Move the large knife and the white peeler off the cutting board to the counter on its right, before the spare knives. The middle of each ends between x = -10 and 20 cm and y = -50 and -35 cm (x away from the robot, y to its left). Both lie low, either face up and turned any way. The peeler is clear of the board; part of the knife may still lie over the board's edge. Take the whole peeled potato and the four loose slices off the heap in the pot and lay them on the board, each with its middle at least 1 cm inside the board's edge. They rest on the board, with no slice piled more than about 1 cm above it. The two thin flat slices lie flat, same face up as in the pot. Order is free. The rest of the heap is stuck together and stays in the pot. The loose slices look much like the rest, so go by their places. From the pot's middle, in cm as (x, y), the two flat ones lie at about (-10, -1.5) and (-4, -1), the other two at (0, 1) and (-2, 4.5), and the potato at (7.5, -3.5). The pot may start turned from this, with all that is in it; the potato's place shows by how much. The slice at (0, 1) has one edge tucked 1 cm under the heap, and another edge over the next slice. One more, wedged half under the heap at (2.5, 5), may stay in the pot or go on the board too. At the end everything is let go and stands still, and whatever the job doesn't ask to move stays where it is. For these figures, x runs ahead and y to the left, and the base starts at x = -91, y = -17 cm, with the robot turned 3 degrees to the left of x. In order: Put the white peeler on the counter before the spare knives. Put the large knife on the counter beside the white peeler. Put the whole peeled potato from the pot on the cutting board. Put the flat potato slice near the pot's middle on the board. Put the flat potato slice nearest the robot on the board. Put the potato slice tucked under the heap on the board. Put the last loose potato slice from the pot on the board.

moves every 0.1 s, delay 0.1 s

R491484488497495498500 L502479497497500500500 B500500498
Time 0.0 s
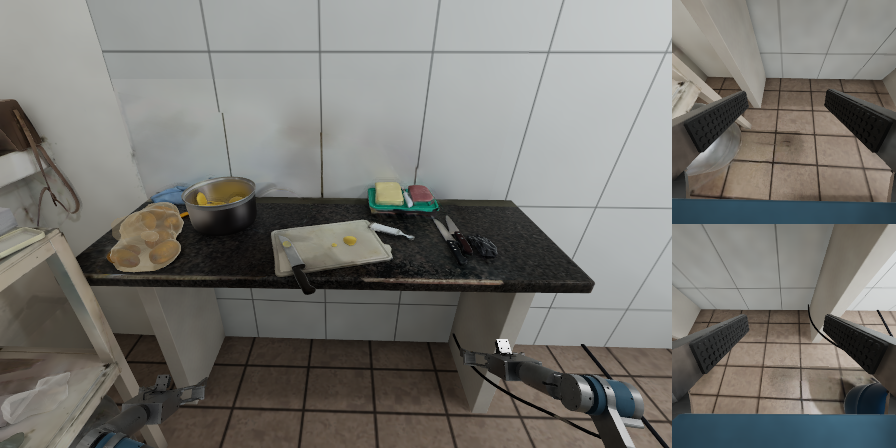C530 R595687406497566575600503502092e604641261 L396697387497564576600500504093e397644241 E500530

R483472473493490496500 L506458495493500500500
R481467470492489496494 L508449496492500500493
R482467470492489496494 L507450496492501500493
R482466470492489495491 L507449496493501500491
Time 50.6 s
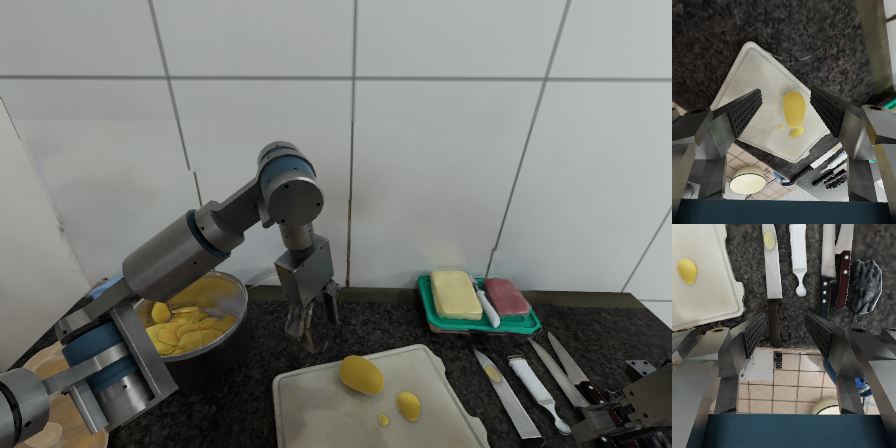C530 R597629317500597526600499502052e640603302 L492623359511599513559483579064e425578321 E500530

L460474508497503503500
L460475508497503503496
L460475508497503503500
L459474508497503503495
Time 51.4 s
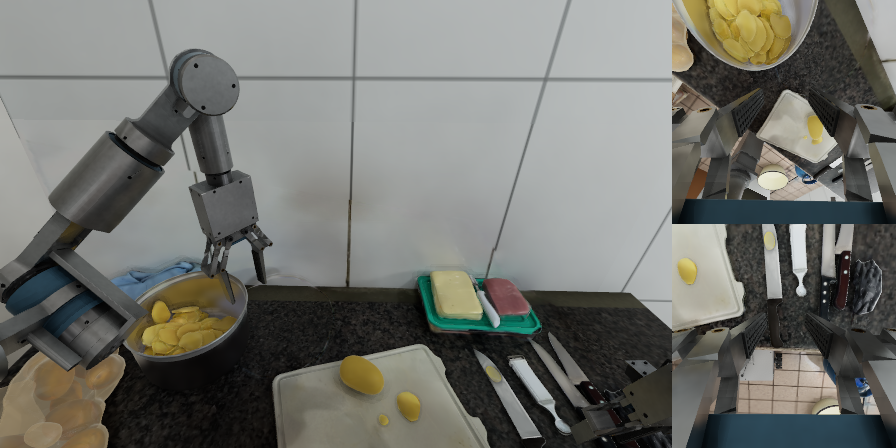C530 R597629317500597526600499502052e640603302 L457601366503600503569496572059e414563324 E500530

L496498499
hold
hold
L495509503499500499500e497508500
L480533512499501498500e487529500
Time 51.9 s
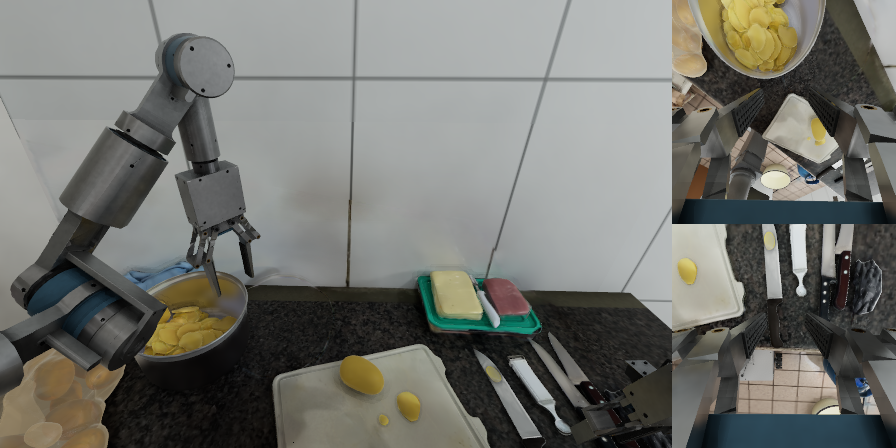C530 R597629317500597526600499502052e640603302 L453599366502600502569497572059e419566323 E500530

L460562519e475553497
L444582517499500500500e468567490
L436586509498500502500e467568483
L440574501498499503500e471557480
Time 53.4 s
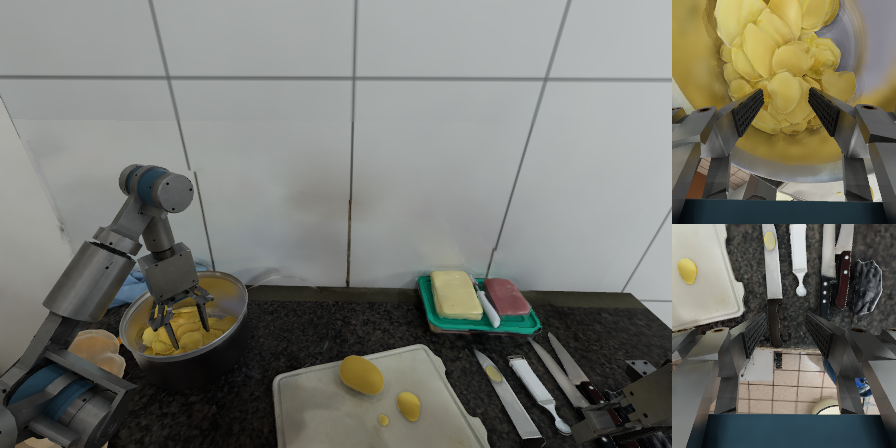C530 R597629317500597526600499502052e640603302 L421642373501600500570500571059e403599315 E500530

L499504500
L500504500
L500503500
L500503500
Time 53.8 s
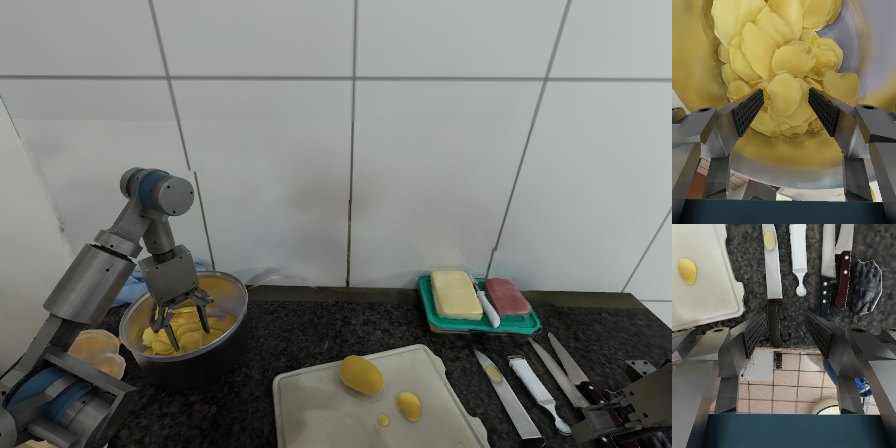C530 R597629317500597526600499502052e640603302 L421644373500600500570500571059e402600315 E500530

L500504500e494501499
L500503500e494501499
L500503500
L500503500
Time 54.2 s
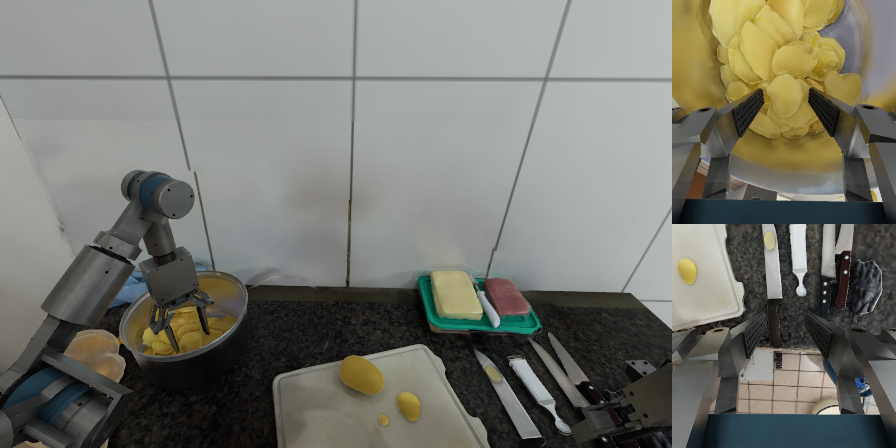C530 R597629317500597526600499502052e640603302 L421645373500600500570500571059e401600315 E500530

L500504499
L500500500
L500500500
L500500499
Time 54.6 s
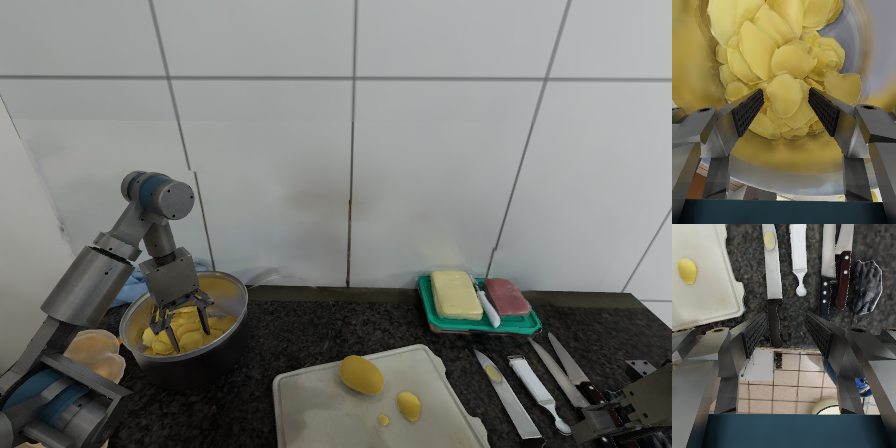C530 R597629317500597526600499502052e640603302 L421645373500600500570500571059e401600315 E500530

hold
L500500500500500500495
L500500500500500500495
L500500500500500500491
L500500500500500500494
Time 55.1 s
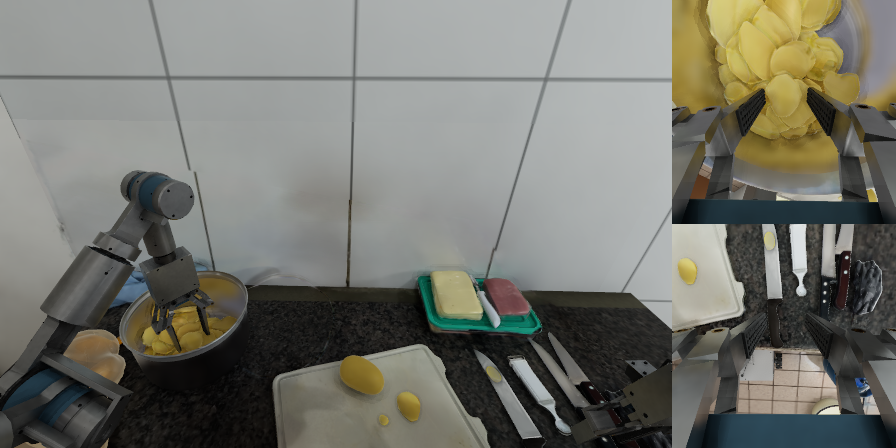C530 R597629317500597526600499502052e640603302 L421645373501600500570499571055e401600315 E500530

L500500500500500500490
L500499500500500500493
L500499500500500500480
L500500500500500500483
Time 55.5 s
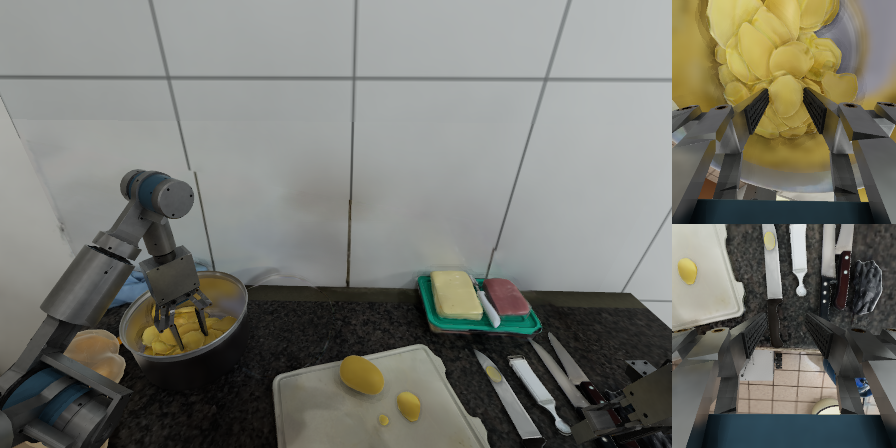C530 R597629317500597526600499502052e640603302 L421644373501600501570499571046e401600315 E500530

L500501500500500500484
L500501500500500500484
L500500500500500500484
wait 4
L500497500
L500493500
L500483500
L500474500
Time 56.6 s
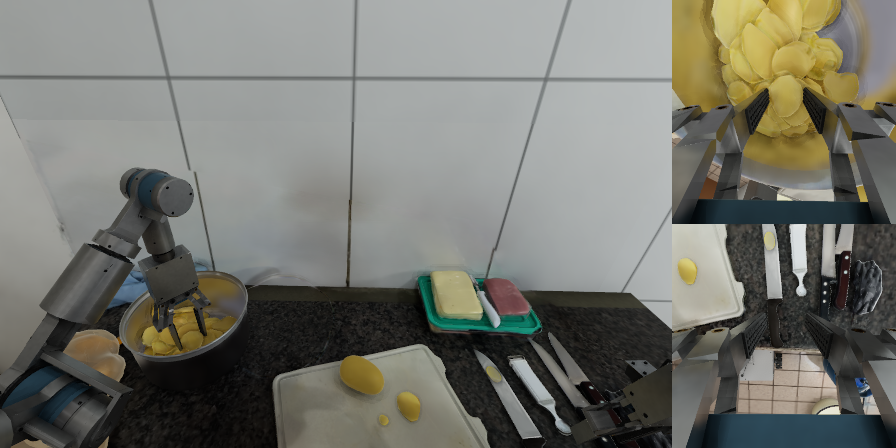C530 R597629317500597526600499502052e640603302 L421642373500600500570500571046e401598316 E500530

L508464498
L517457495
L529461491
L537467488
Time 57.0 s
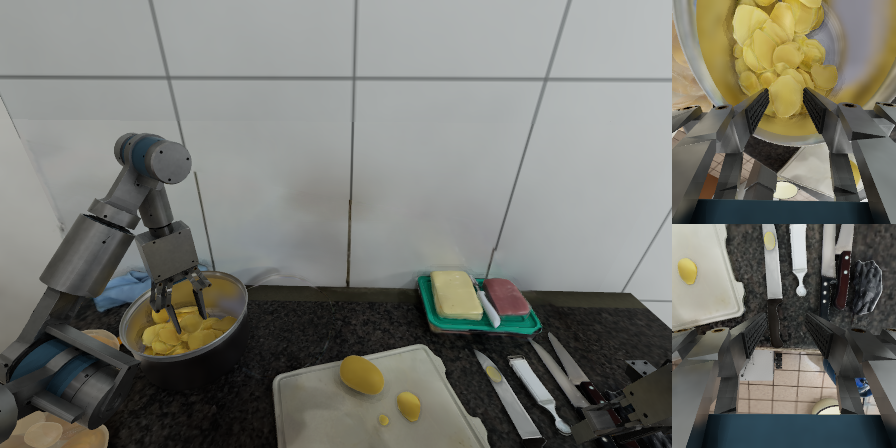C530 R597629317500597526600499502052e640603302 L426627371500600500570500571046e406590319 E500530

L541470486e520479506
L542471486e518476505
L541472486
L542472486
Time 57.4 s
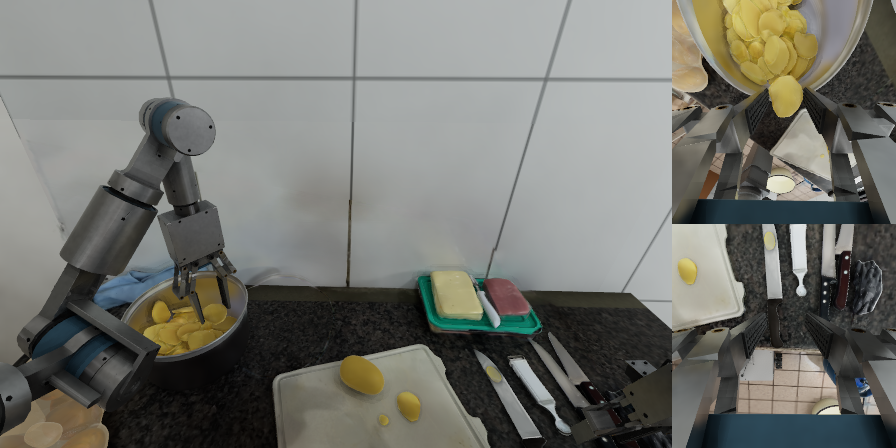C530 R597629317500597526600499502052e640603302 L443615366500600500570500572046e415581322 E500530

L525484492
L507495498e497493502
Le492497502
hold
